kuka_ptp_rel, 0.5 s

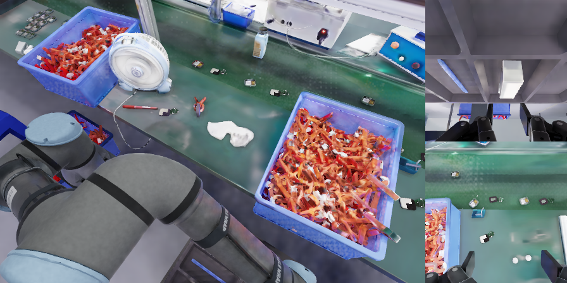R joints -72 -54 -112 -78 82 15, 373 -535 409, 46 0 -89, 2 -100 1, 88. L joints -179 -152 -64 -106 91 0, -116 -67 -114, 0 79 -61, -100 0 -1, 40. Camera -88 -82 698, 48 30 -82, 54 -84 0

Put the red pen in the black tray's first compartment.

L: PTP_REL {A1 2.46, A2 12.62, A3 -16.12, A4 3.58, A5 1.95, A6 1.51}
L: GRIP(40.2)
